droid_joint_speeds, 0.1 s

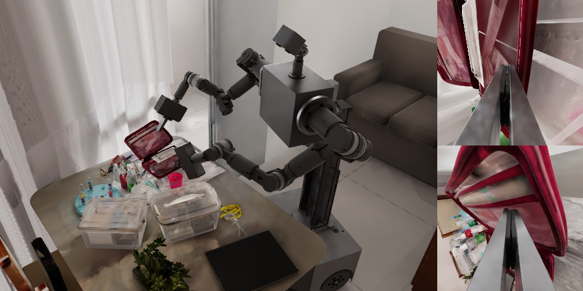R joints 132 -69 64 101 30 -89 -76, 518 -387 116, 62 19 -76, -73 -23 -65, 0. L joints -124 -113 152 -59 -20 42 91, 495 -145 52, 34 -72 -60, -26 54 -80, 0. Camera 795 1238 1120, -28 -77 -56, -94 34 0

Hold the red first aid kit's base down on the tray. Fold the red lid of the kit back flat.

[0.01, 0.06, 0.02, -0.35, 0.24, 0.18, -0.42, 1.00, 0.00, 0.00, 0.00, 0.00, 0.00, 0.00, 0.00, 1.00]
